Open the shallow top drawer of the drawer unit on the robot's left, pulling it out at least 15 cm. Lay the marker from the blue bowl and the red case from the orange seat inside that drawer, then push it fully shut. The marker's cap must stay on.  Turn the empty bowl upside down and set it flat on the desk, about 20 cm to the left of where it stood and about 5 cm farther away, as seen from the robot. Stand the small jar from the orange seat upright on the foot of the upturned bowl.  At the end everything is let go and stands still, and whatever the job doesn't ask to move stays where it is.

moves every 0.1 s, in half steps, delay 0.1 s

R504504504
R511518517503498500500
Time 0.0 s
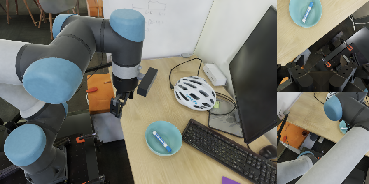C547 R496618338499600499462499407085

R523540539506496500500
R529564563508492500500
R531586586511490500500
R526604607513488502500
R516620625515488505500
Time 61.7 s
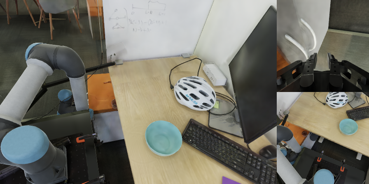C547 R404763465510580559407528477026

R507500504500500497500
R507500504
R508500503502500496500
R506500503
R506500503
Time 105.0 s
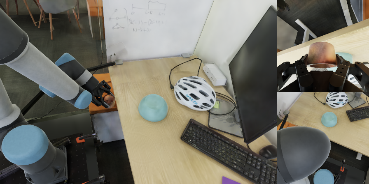C547 R477664384568571481526500597059

R512464492
R504490499
R503498503
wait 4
R529496514500504500490
R608492541501506501490
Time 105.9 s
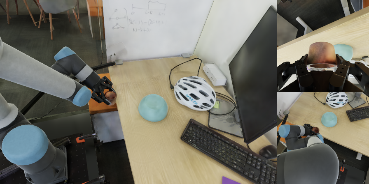C547 R479661384568571482526500597059

R708492563501508501490
R783500555501508501490
R699504527500506500490
R680510501499506499490
R626510491
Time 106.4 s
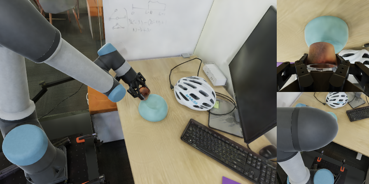C547 R527660392567571478532500595059

R608508492
R527504497
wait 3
R497506500
R496510501
R496512501
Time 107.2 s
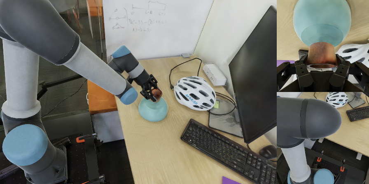C547 R535662392567571477532500595059

R496512501
R496512501
R494512500
R494512500
R494510500499502501490
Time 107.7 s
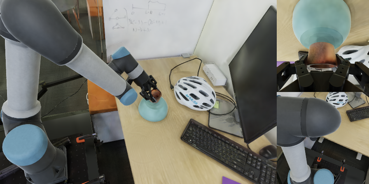C547 R535663392567570477532499595059

R497510500
R497510500
R499510501
R499510501
R499510499
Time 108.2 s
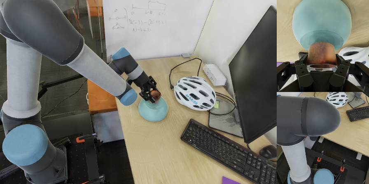C547 R535665392567571477533500594059

R499508499
R499508499
R497508500
R499510499
R499510499
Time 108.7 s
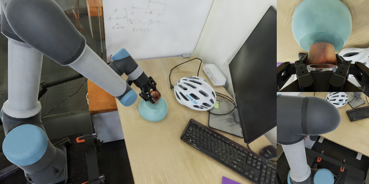C547 R535666392567571477533500594059

R499510499
R497508500
R497506500500500500526
R497504500500500500526
R499504499500500500526
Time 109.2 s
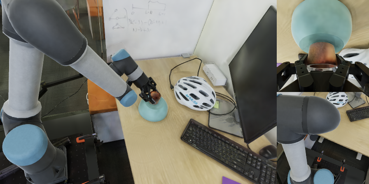C547 R535667392567571477533500594072

R497504497499500501519
R499504499500500500507
hold
hold
hold
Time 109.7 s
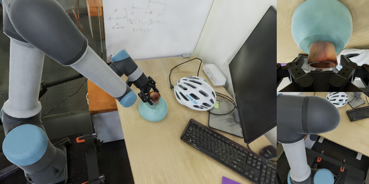C547 R535667392567570477533500594085

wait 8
R491488505
R467460517
R434426529
R411402534
R411404528
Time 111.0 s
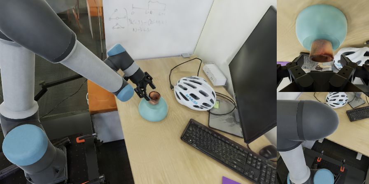C547 R525657396567571477533500594085

R434430518
R467464506
R491486503
R500496500
R500496500
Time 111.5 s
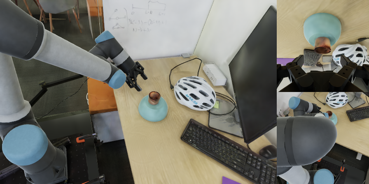C547 R517649398567571477533500594085

R500496500
R500496500
hold
hold
hold
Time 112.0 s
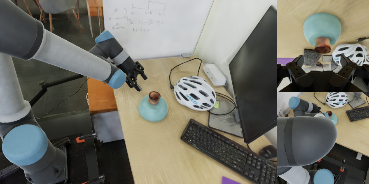C547 R517649398567571477533500594085

hold
hold
hold
hold
hold
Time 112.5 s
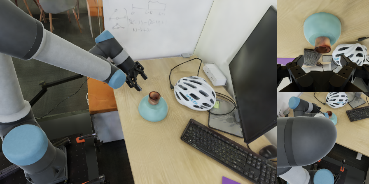C547 R517649398567571477533500594085

done
